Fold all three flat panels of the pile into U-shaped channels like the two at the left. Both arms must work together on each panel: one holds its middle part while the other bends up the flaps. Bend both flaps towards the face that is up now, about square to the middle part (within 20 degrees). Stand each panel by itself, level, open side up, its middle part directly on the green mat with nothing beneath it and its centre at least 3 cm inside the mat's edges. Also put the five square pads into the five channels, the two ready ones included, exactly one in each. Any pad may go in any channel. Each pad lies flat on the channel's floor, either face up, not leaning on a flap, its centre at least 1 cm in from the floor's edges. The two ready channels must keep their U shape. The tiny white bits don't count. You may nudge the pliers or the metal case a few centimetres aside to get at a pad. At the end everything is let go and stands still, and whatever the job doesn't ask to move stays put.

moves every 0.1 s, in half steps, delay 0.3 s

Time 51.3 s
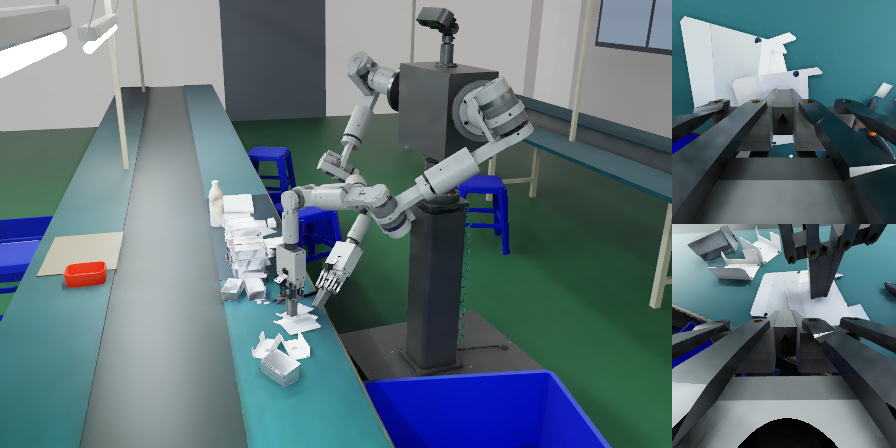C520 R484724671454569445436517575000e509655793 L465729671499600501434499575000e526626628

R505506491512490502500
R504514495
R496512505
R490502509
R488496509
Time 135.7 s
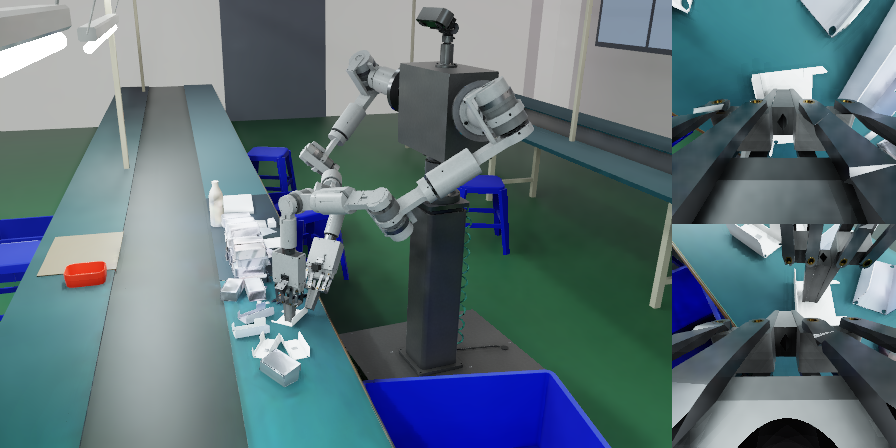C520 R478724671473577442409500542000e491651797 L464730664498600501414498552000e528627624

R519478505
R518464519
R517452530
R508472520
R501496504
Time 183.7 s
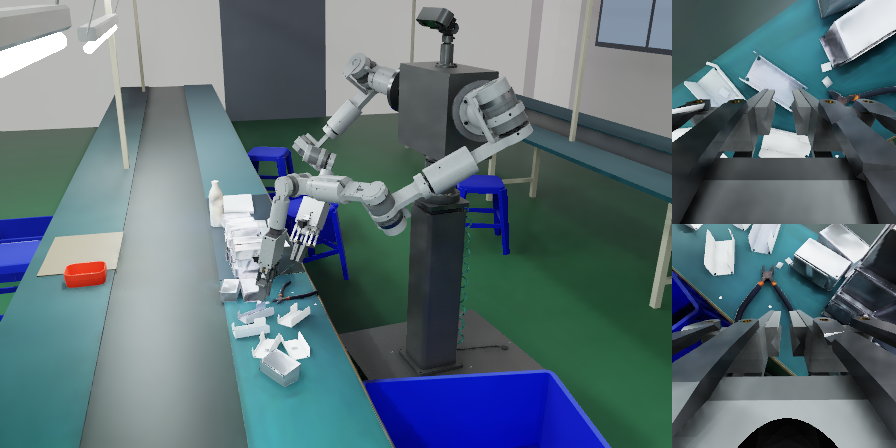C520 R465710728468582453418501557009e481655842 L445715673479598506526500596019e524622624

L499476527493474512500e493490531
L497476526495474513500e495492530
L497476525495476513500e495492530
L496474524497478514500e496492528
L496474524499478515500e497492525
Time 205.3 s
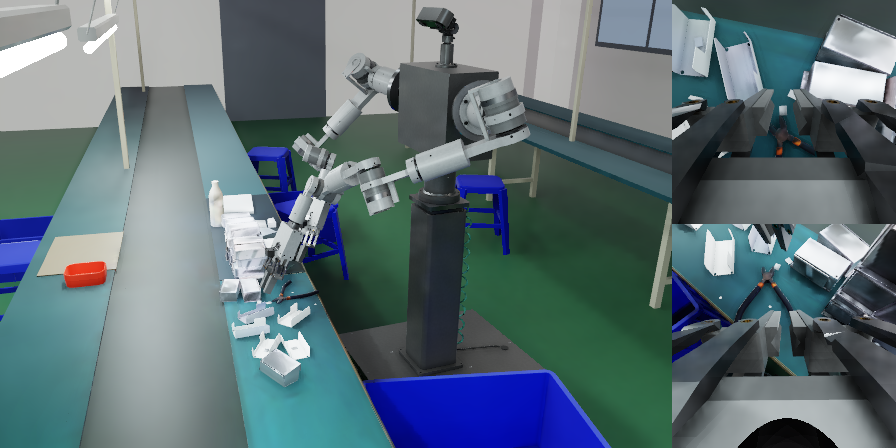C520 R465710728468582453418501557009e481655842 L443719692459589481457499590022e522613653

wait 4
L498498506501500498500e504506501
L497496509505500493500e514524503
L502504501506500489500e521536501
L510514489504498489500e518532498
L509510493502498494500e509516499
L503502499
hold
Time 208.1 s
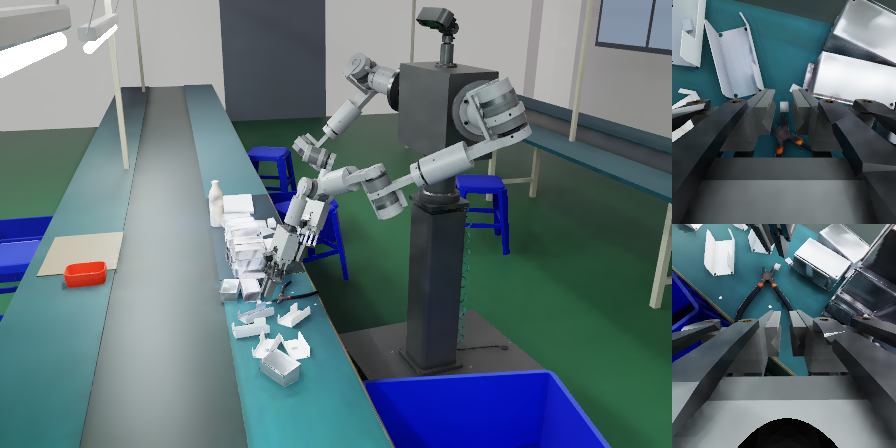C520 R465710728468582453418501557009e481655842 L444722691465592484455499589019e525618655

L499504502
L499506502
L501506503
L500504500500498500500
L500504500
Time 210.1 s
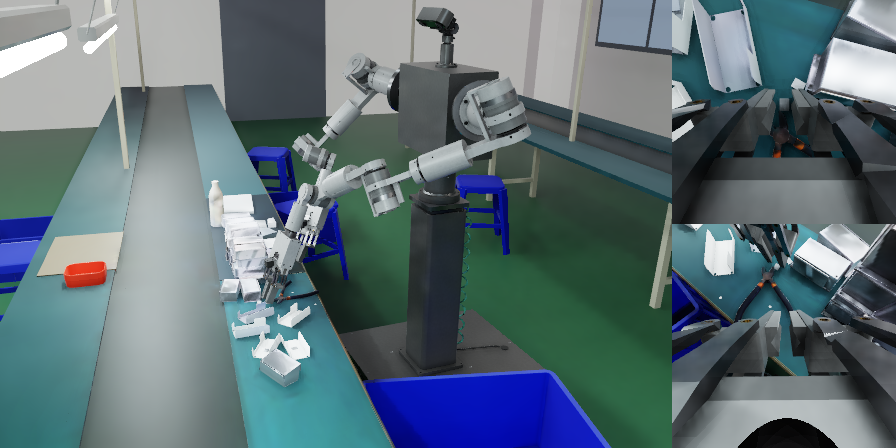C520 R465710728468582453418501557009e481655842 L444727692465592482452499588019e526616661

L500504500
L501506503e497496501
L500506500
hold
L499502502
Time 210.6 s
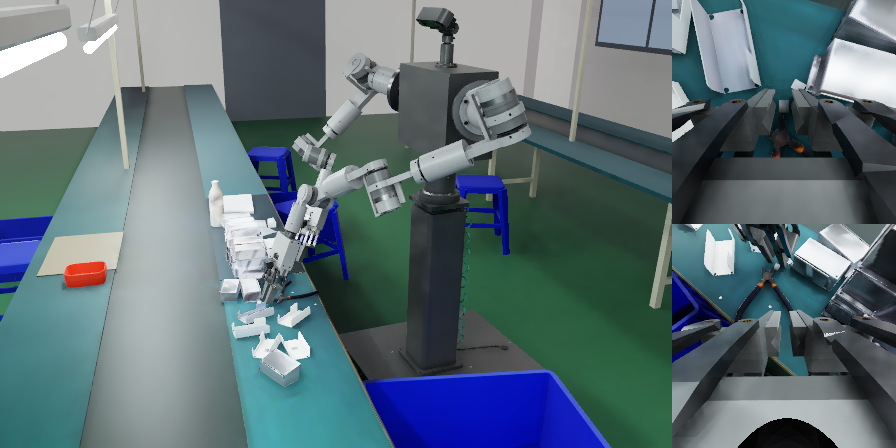C520 R465710728468582453418501557009e481655842 L444729692465592482451499587019e527617664

L499504502
hold
hold
L500500500
hold
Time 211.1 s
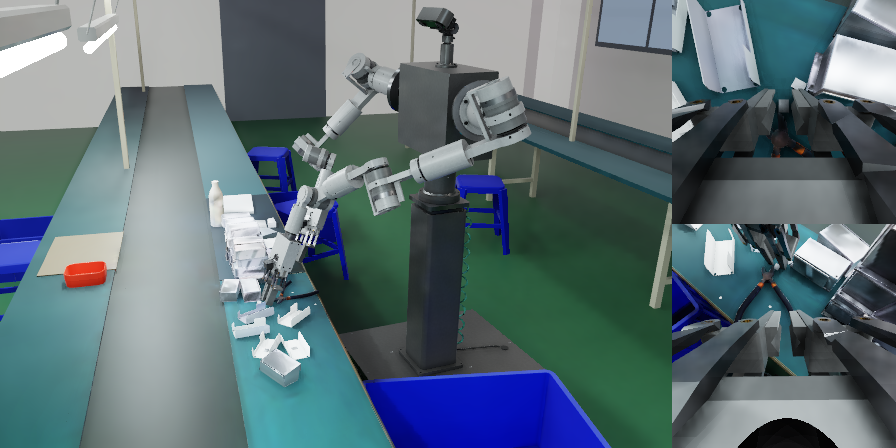C520 R465710728468582453418501557009e481655842 L444729692465592481451499587019e528616665

hold
hold
L501502503
hold
hold
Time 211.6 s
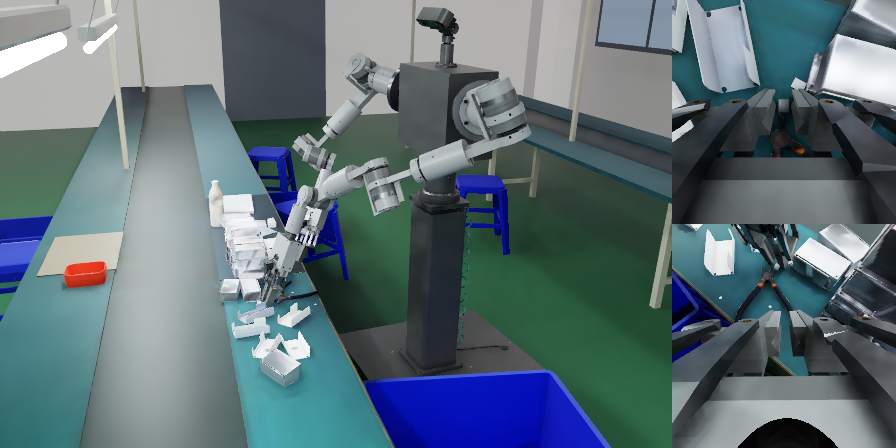C520 R465710728468582453418501557009e481655842 L444729692465592481451499587019e528616665

L500500500
hold
hold
hold
L500500500500500500495
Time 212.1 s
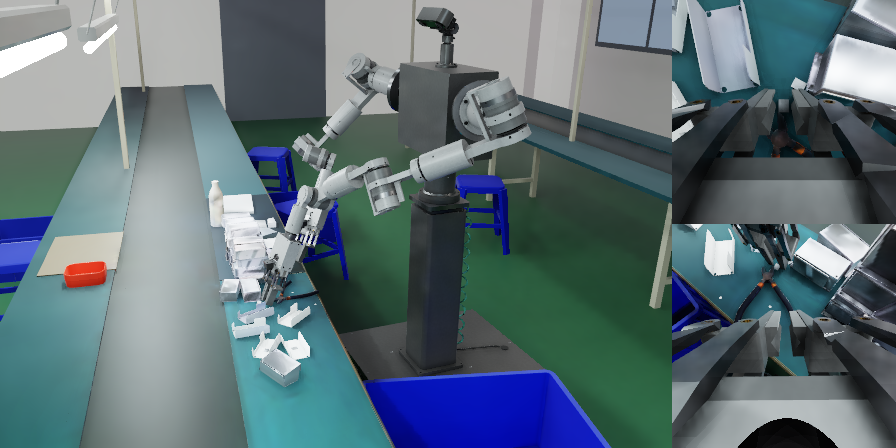C520 R465710728468582453418501557009e481655842 L444729692465592481451499587019e528616666

L500500500500500500495
L499500502500500500495
L500500500500500500494
L502500501500500500495
hold
hold
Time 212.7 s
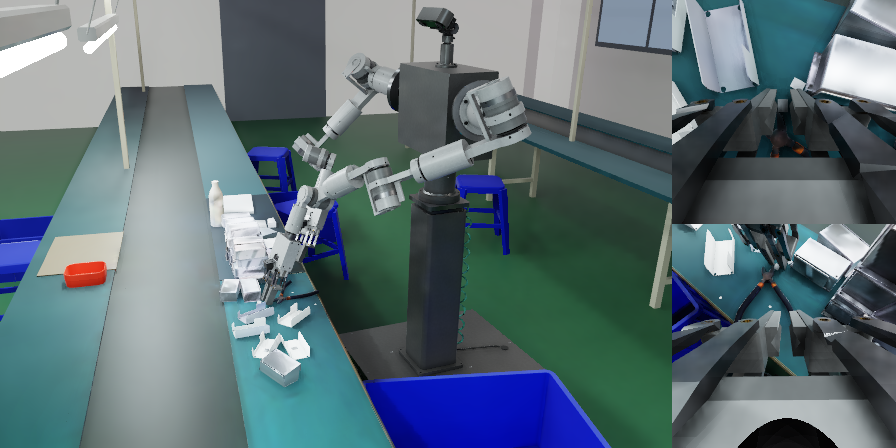C520 R465710728468582453418501557009e481655842 L444729692465592481451499587014e528616666

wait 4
L496492499
L492482497
L495456496
L497434497
L491456495
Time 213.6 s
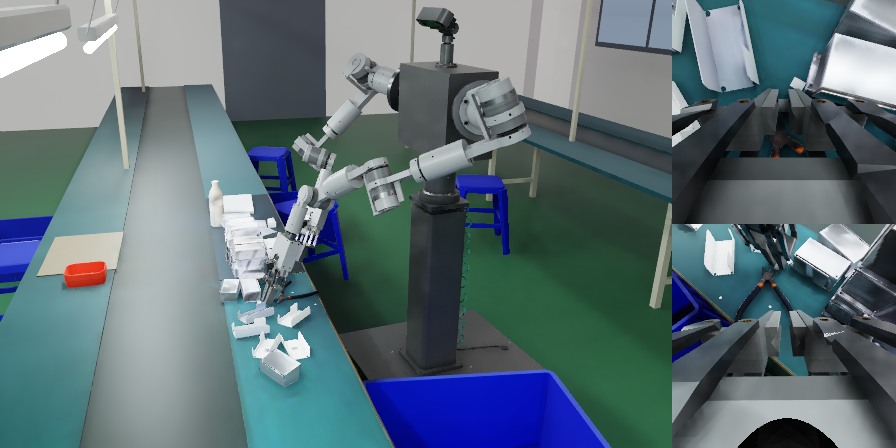C520 R465710728468582453418501557009e481655842 L444729692465592482451499587011e527615664

L494488498
hold
hold
hold
hold
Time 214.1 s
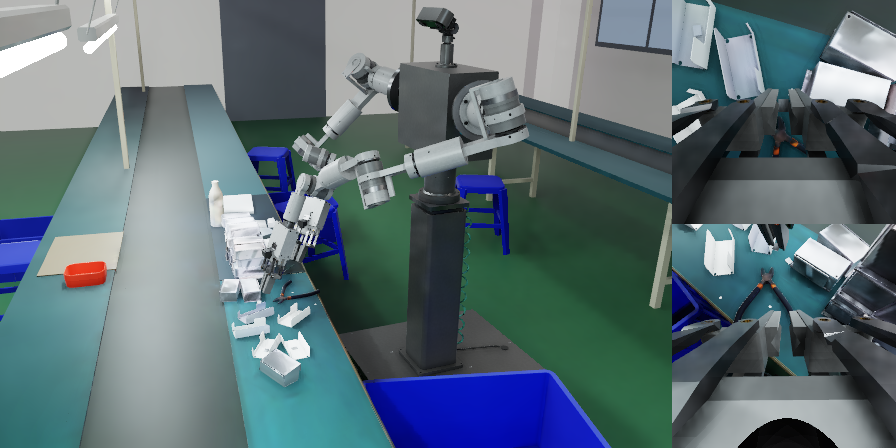C520 R465710728468582453418501557009e481655842 L443719692465592482451499587011e521609657

L502496501e500502500
L507484505499502497500e500506494
L506470506e500510487
L503458503e501514479
L498452499e503516475
L492456493e501514479
L495472492502498501500e501510485
L498488495e501506492
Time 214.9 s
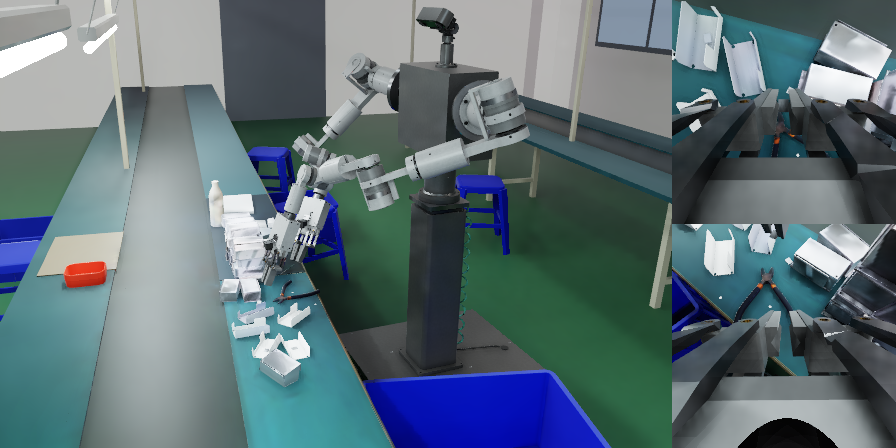C520 R465710728468582453418501557009e481655842 L444712693466592481452500588011e521611654

L501498498
hold
hold
hold
hold
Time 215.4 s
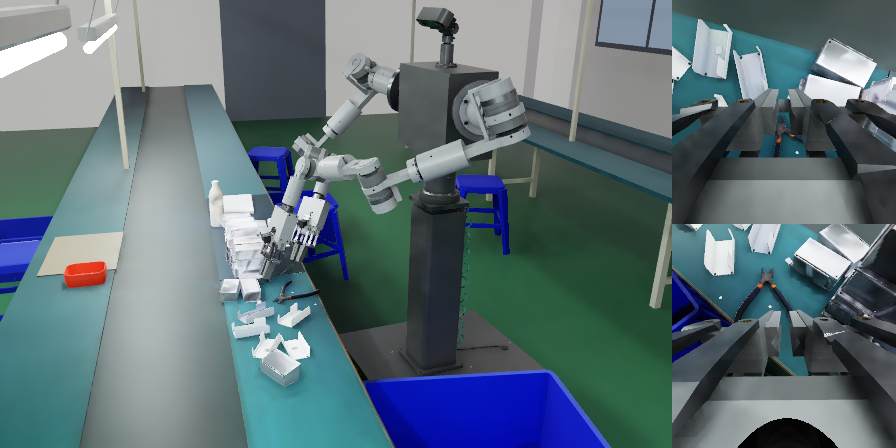C520 R465710728468582453418501557009e481655842 L443707692466592482451499587011e522614650

L510512491501504498500e501508485
L535538468502512488500e505530444
L564560436506522479500e516552402
L580560414508526477500e531566367
L578548401508524484500e545562363
L566530411506520489500e547548381
L541514438504512495500e535528428
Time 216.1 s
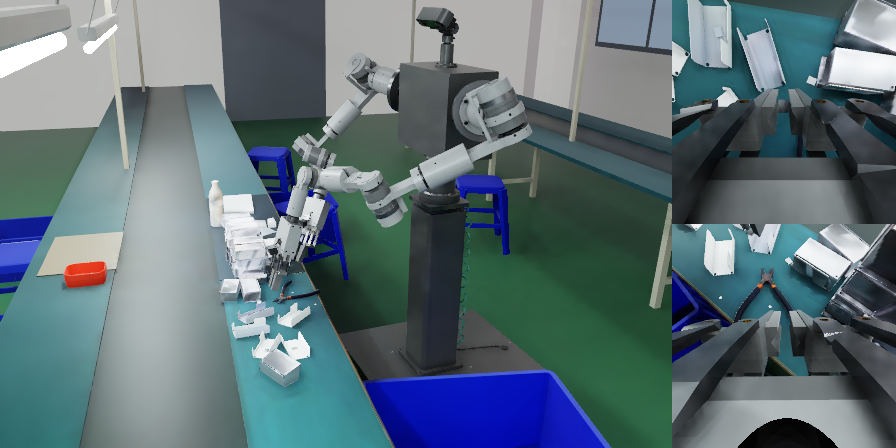C520 R465710728468582453418501557009e481655842 L453715683474596489464501593011e524621637

L515506476e515512471
L504502495
hold
hold
hold
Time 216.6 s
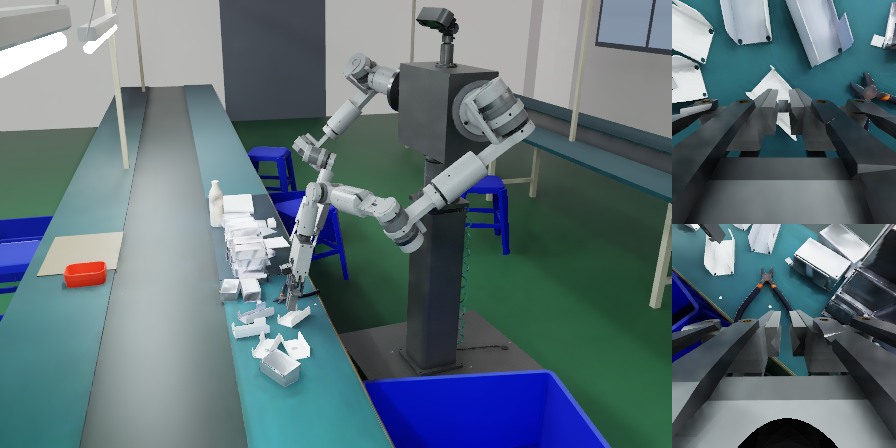C520 R465710728468582453418501557009e481655842 L465721667479598495476500597011e532630614

hold
L500512500e500502506
L500534500e503506510
L500538500e502506511
L500518500e502502507
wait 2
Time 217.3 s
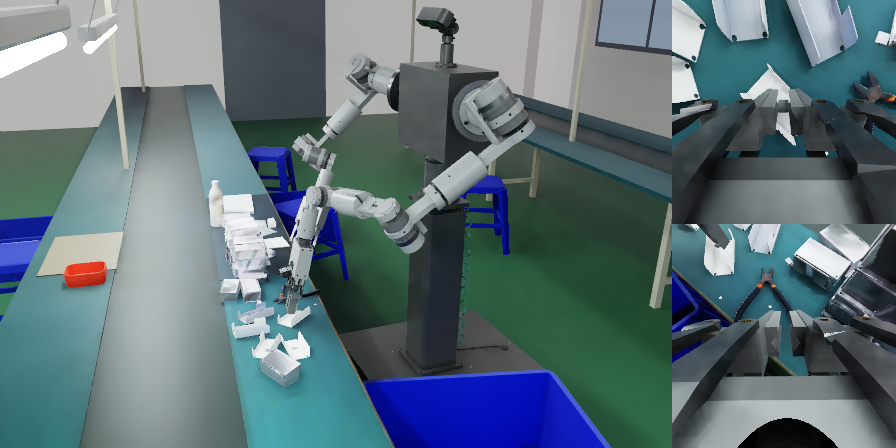C520 R465710728468582453418501557009e481655842 L464725667479598496475499597011e532631615

hold
hold
L500500500500500500505
L500500500500500500505
hold
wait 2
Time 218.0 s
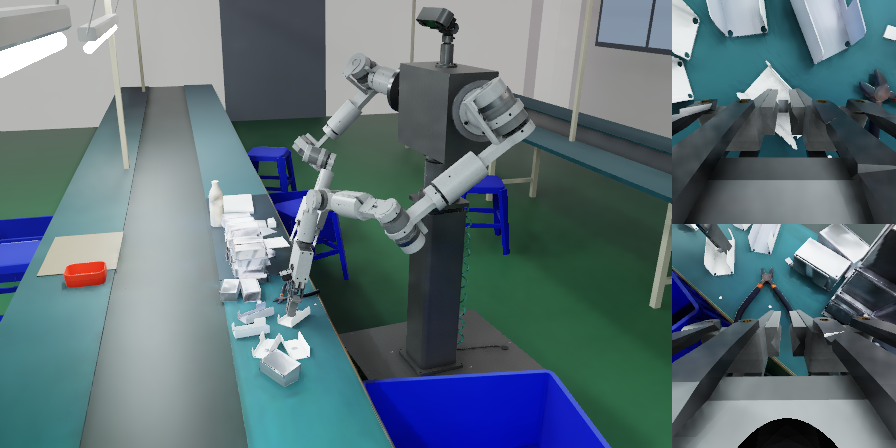C520 R465710728468582453418501557009e481655842 L464726667479598496476499597013e533631615

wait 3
L500472500
L500442500
L498456499500500500509
L498480499500500500509
L500492500500500500506
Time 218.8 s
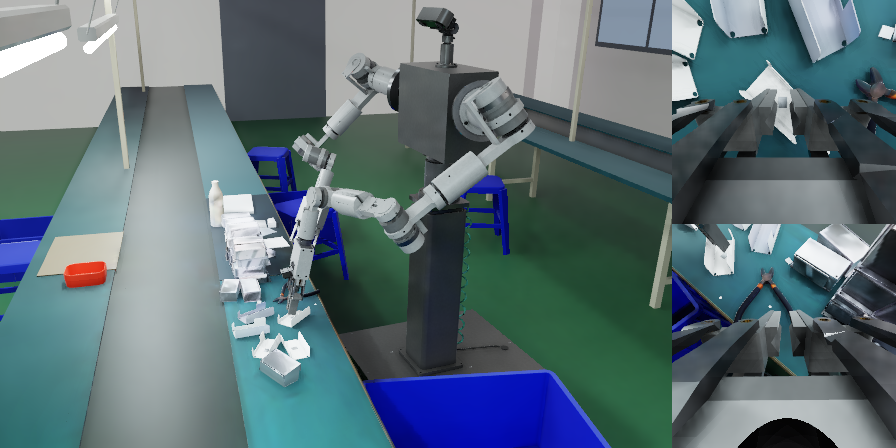C520 R465710728468582453418501557009e481655842 L465723668479598496476499597015e532631615

hold
hold
hold
L505500491e504502489
L520502463503504499500e522510457
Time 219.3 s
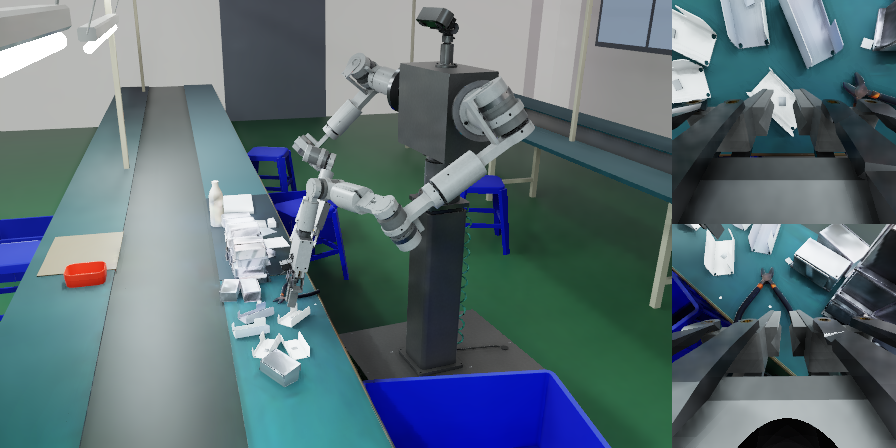C520 R465710728468582453418501557009e481655842 L465718668479598496477499597022e532629612

L539502427505510498500e545518416
L555498395505512498500e568518389
L565486373502514501500e587512372
L571472362501516504500e600502370
L574460367498518506500e606490379
L568456382494516506500e596478399
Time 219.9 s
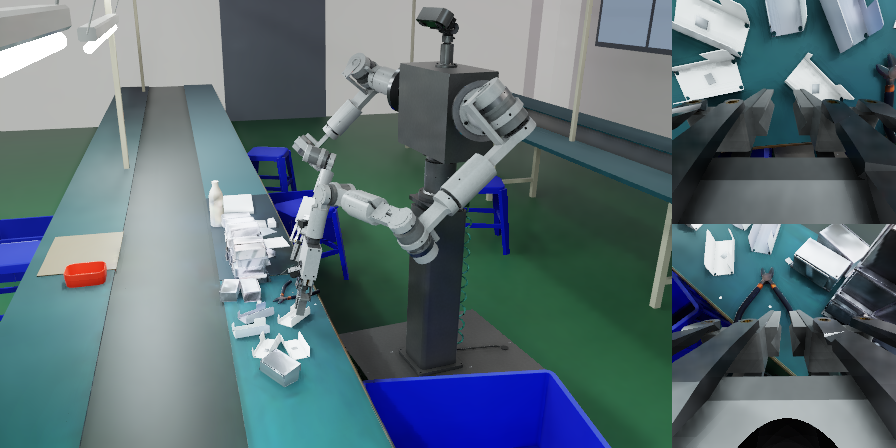C520 R465710728468582453418501557009e481655842 L474717651480598501485496599022e542631595

L554460409494512506500e577476424
L533474444496508505500e549482454
L514490479e519492483
L503498497
hold
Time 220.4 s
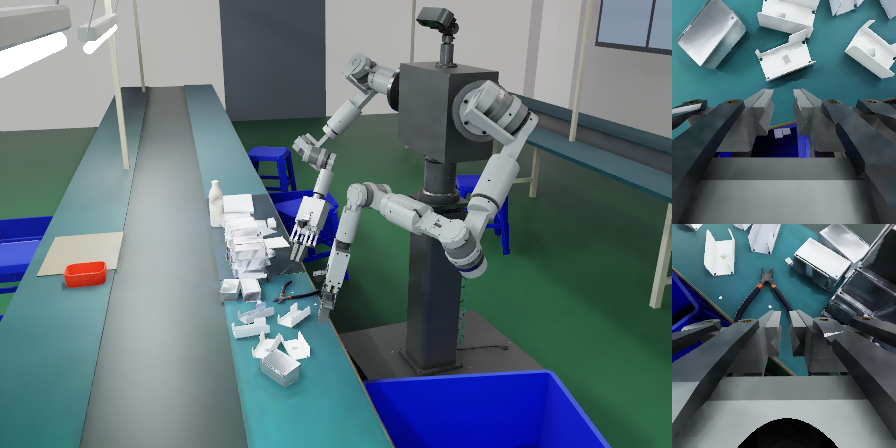C520 R465710728468582453418501557009e481655842 L490706621474597501500499600022e565628569

hold
hold
R500500500500500500514
R500498500500500500514
R500498500500500500510
hold
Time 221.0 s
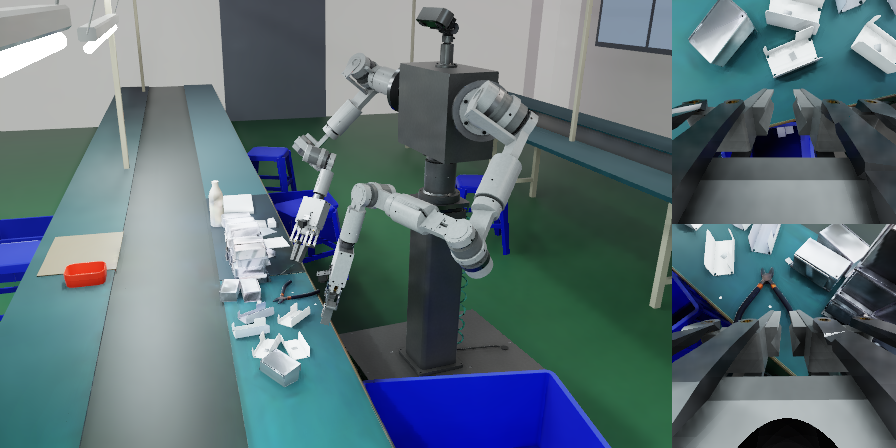C520 R465710728468582453418501557011e481655842 L491706620474597501501500600022e567627566

hold
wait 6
R498472495e487494489
R496408492498502499500e455474465
R499366497e433456450
R501392504501498503500e445462457
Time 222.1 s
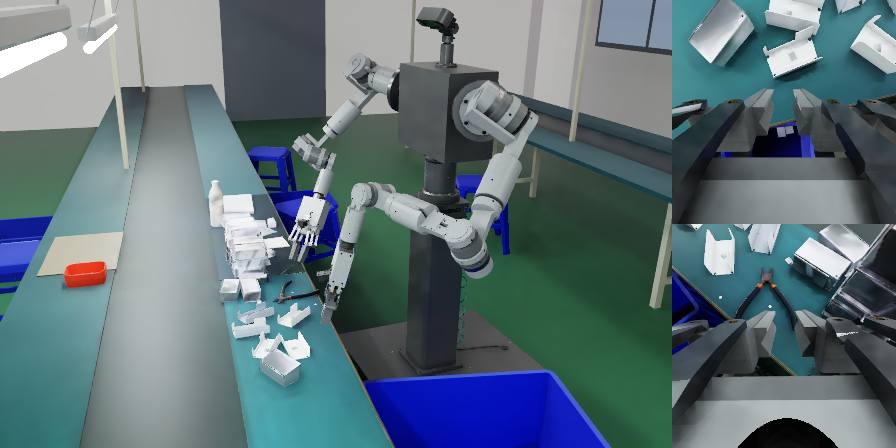C520 R465709728468582453418501557022e480654841 L491706620474597501501500600022e567627566

R499454502e477482481
R500492500
hold
hold
hold
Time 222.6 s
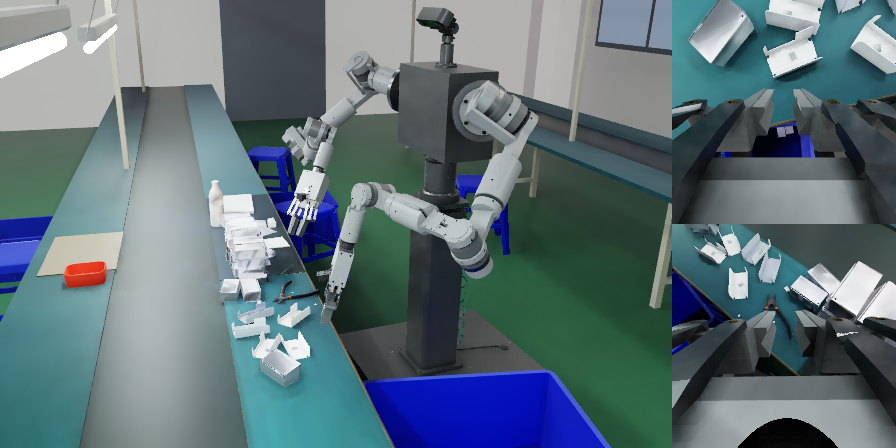C520 R464687728467582453418500558022e470647833 L491706620474597501501500600022e567627566

R497502497e500500500
R491506490502498501500e499500496
R485510482504494499500e498498487
R479514471506492500500e499498478
R471518462507490498500e498496471
R467522456509488499500e497494467
R464526453509486499500e497492461
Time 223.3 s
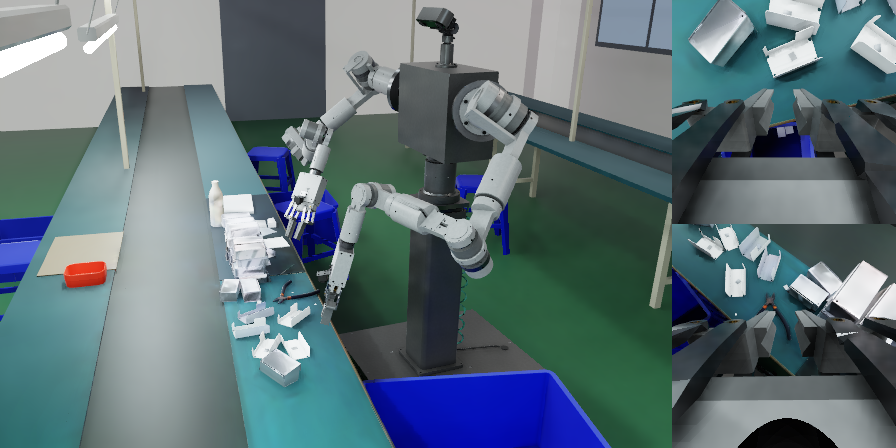C520 R462690726468583455417498555022e470647831 L491706620474597501501500600022e567627566

R463528450510484497500e499492457
R461530450510484497500e500490453
R462532446508482496500e501488451
R464536447508480495500e501486449
R467538450506480494500e502484448
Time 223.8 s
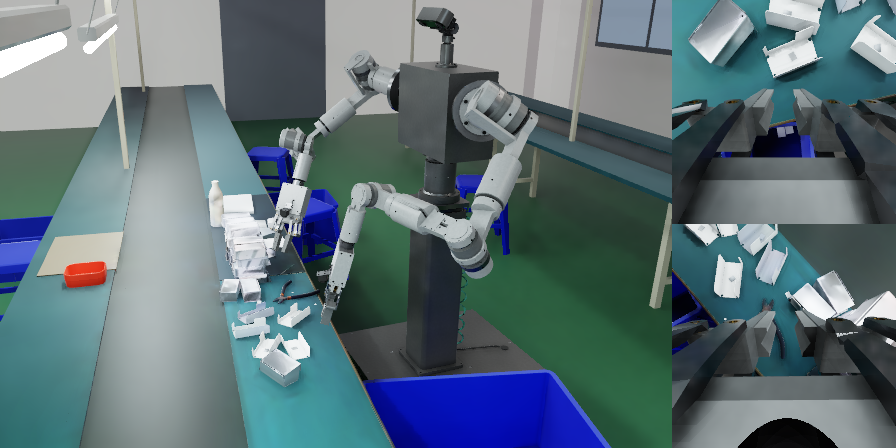C520 R452697714475588459410495543022e469645821 L491706620474597501501500600022e567627566

R471538451506480496500e501482449
R473538458506482496500e504482448
R480538461504482495500e505482451
R484540467504482495500e506480453
R487538472503482497500e506480455
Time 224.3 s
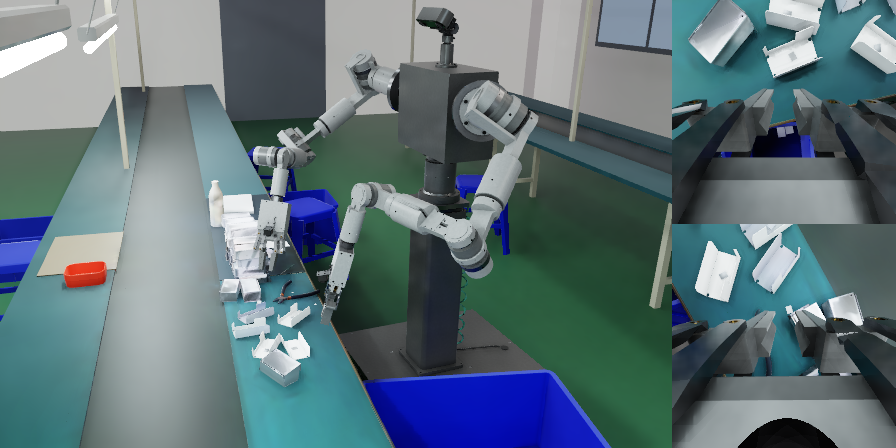C520 R443708701487591462403496523022e470641807 L491706620474597501501500600022e567627566

R492536476501484496500e506482460
R495532479501486496500e507482462
R497530486503488497500e508484467
R500526489501490498500e506486472
R501520492501492498500e505490481
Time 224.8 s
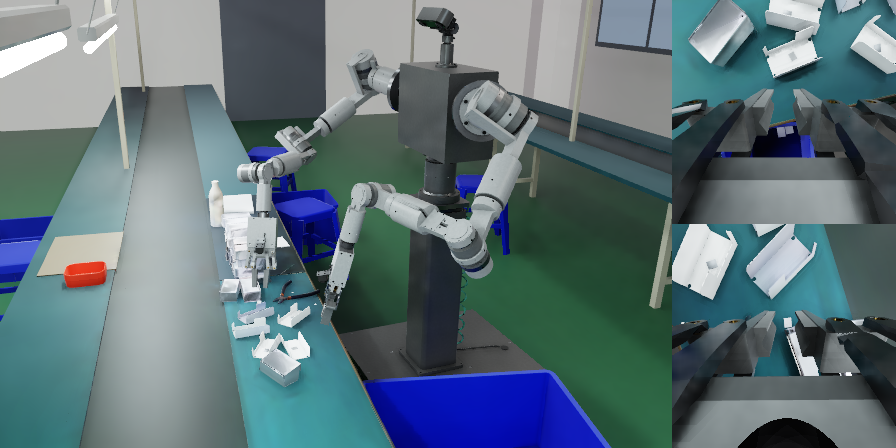C520 R439719693497593463400499506022e471636795 L491706620474597501501500600022e567627566

R501514496501494498500e504492484
R501506496e503496492
Re501500498
hold
hold
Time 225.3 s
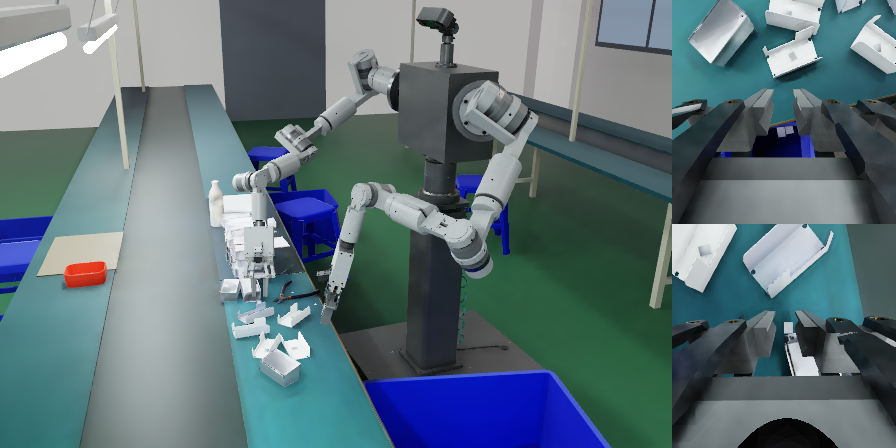C520 R439724691501593464400501497022e473633789 L491706620474597501501500600022e567627566

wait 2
R498506495500498500500e502492488
R492516487500496500500e505480470
R493516485500496500500e505478468
R498508493e504488484
hold
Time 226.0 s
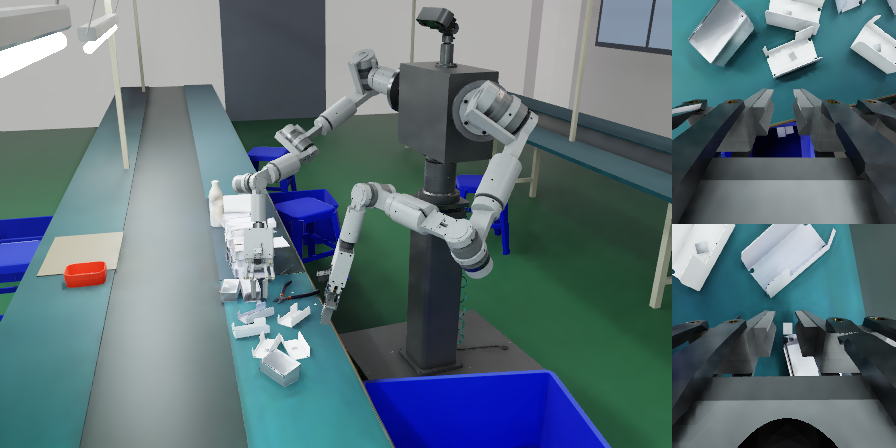C520 R438726691502593465400501496022e473632788 L491706620474597501501500600022e567627566

hold
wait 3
R500504500
R500506500
hold
R500502500
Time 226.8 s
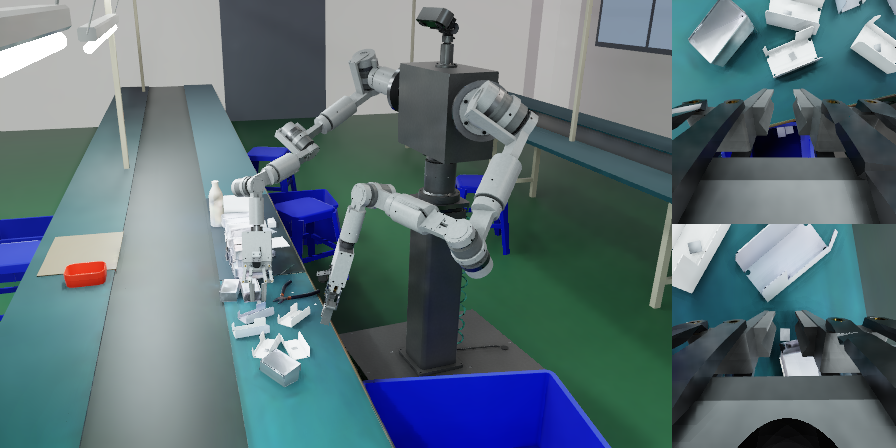C520 R438727689502593464400501495022e474630784 L491706620474597501501500600022e567627566

R500504500
hold
R502500501
R501498503
R499500504
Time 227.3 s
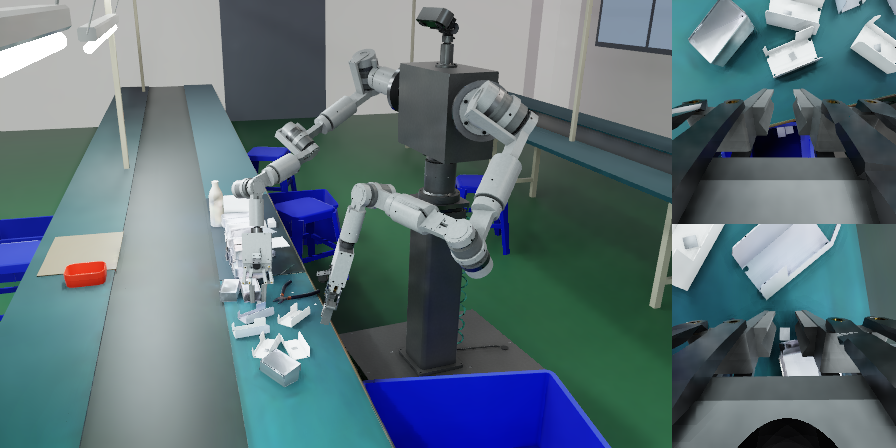C520 R438729689502593465400501495022e474630784 L491706620474597501501500600022e567627566

R501502504
R500500506
R500500506
R500502506
R501500504e509506499
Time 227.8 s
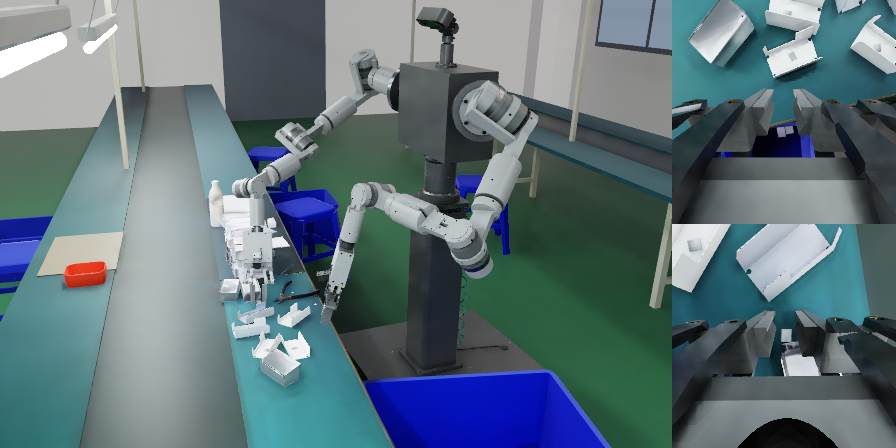C520 R438728689503593464400501494022e474630784 L491706620474597501501500600022e567627566

R501500504e511506500
R501502504
R501502504
R500500506
R500500506
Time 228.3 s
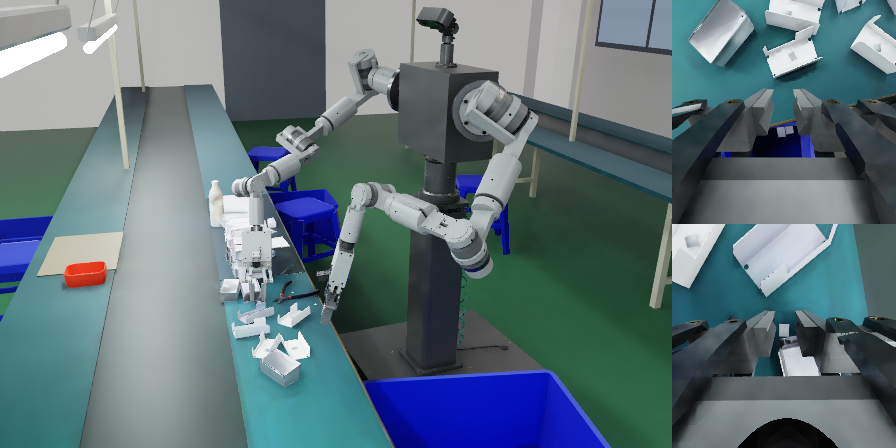C520 R437728690503593464400501495022e475632785 L491706620474597501501500600022e567627566

R500500506
R501500504
R501502504
hold
hold
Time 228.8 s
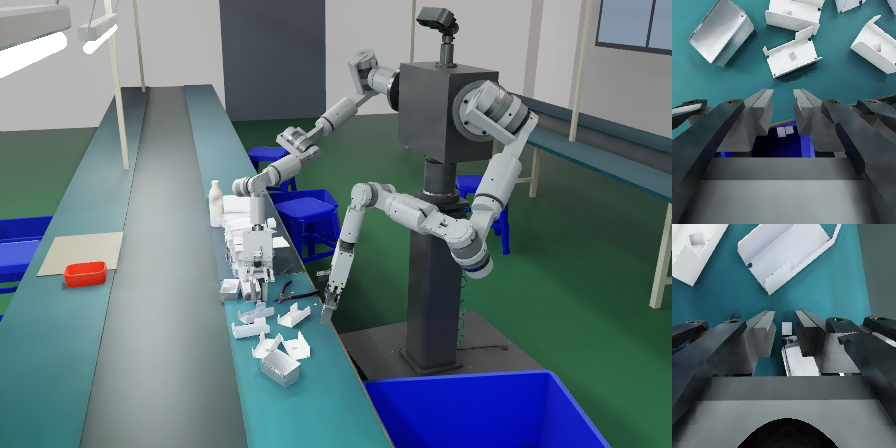C520 R438728691503593464400501494022e475633787 L491706620474597501501500600022e567627566

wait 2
R497502501500504500500
R497502503500506500500
R497502503500506500500
R497502501
R497502501
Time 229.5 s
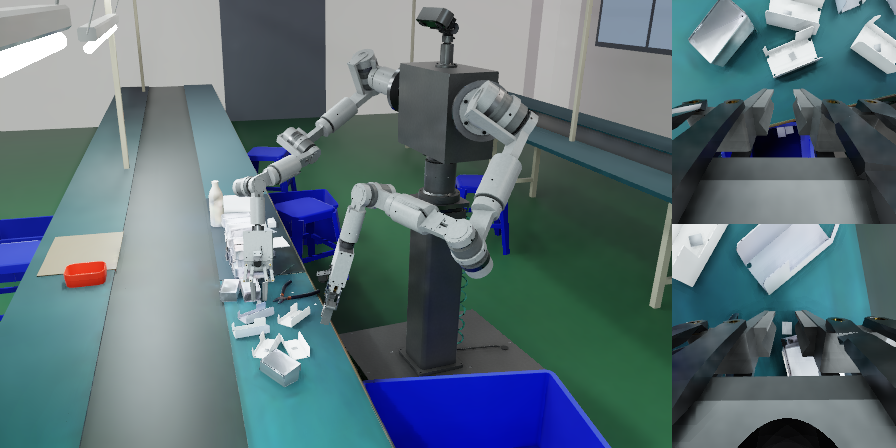C520 R438728691502593463400501496022e475633787 L491706620474597501501500600022e567627566

R499504502
R499506502
R499506502
R500504500
R500504500
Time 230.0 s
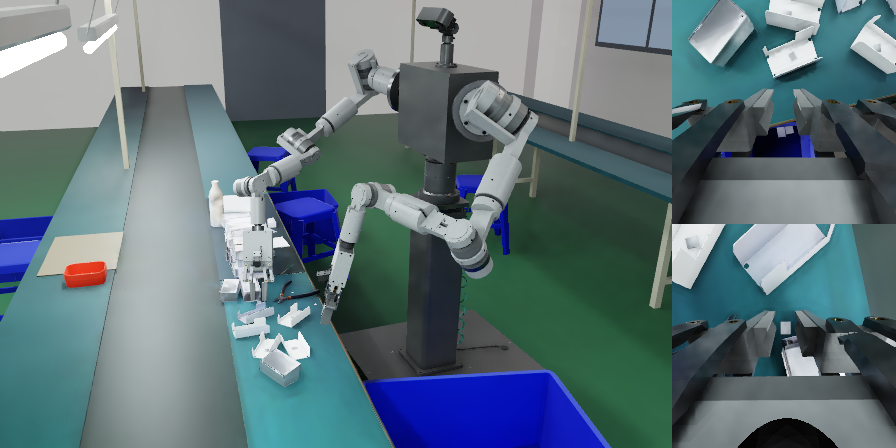C520 R438728691502593463400501498022e475634788 L491706620474597501501500600022e567627566

R499504502
hold
hold
hold
R499502502502502501495
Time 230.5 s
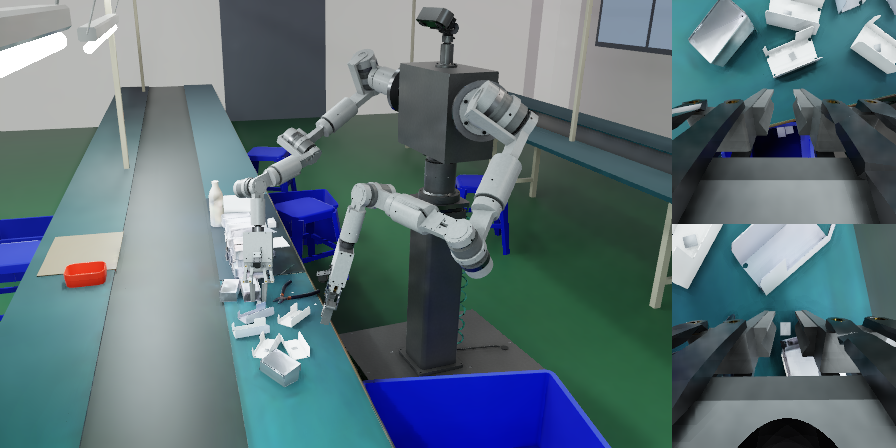C520 R438728691502593463400501498022e475634787 L491706620474597501501500600022e567627566

R499502502502502501495
R499502502500502500493
R501502503500500500493
R499500502500500500494
hold
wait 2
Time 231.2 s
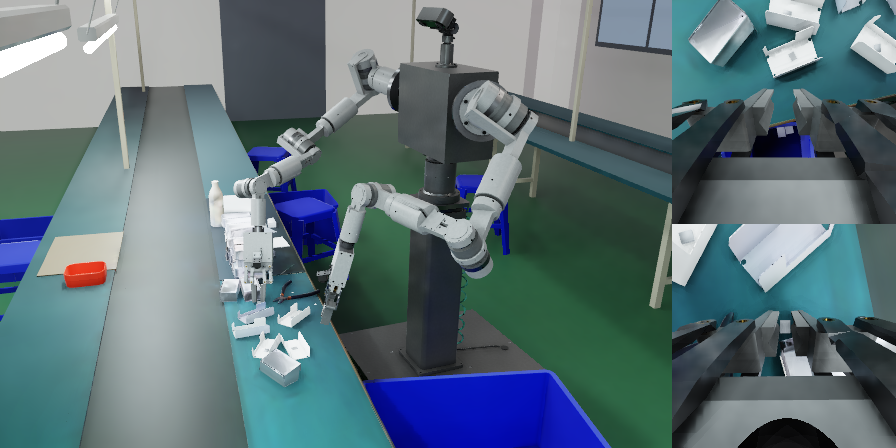C520 R438729692501593464400501498012e475634787 L491706620474597501501500600022e567627566

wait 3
R501492496
R501482492
R500458494
R499434496
R498460499
R497492501
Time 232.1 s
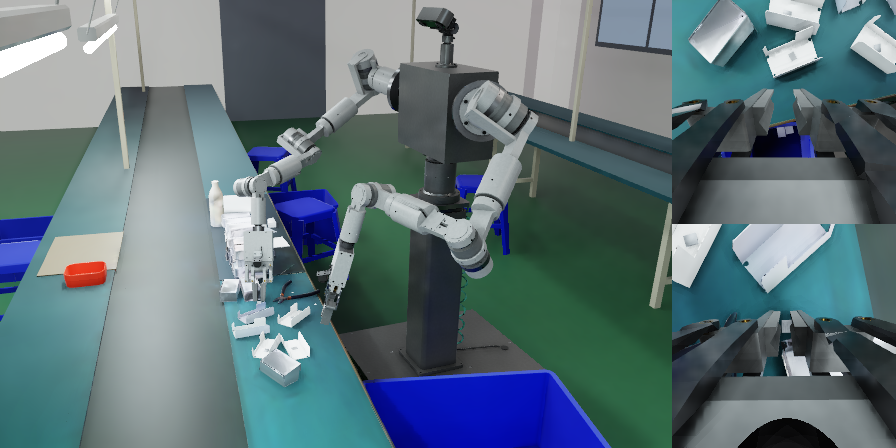C520 R438726691502593464400501499011e475634788 L491706620474597501501500600022e567627566

hold
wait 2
R499488497e495496502
R499470497e485492507
R500466500e484494509
R499484502e492498505
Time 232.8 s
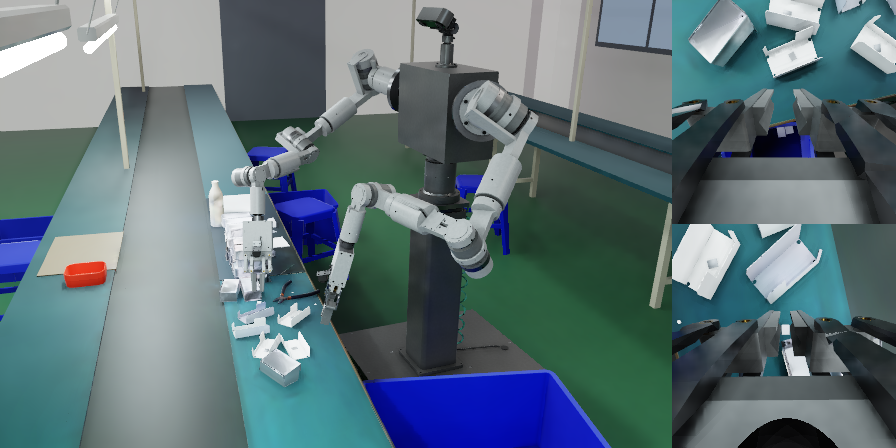C520 R438719691501593464400501499011e473633789 L491706620474597501501500600022e567627566

hold
hold
hold
hold
R503502491496500499500e502502501
